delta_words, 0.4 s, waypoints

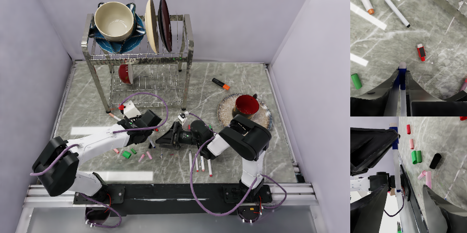R -42 882 383, -94 22 24, 25 96 10, 57. L -120 866 432, -16 74 65, 83 -26 50, 12. Camera 956, 2 87 50, 100 -2 0

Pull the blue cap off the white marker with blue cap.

R left 5 up 8 away 1 tipaway 2 tipleft 2 open 1 L close 12
